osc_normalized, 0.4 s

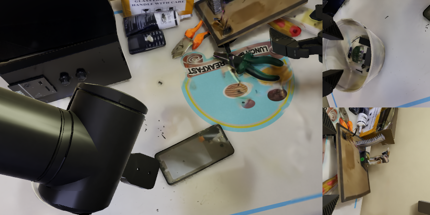R 480 -354 146, 77 19 -60, 24 -97 0, 108. L 304 152 101, 21 36 -91, -86 51 0, 59. Camera 145 4 783, 32 -8 -94, -25 -97 0

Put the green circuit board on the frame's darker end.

[0.000, 0.000, 0.000, 0.000, 0.000, 0.000, -1.00, 0.027, 0.028, -0.214, -0.007, -0.004, 0.093, -0.06]
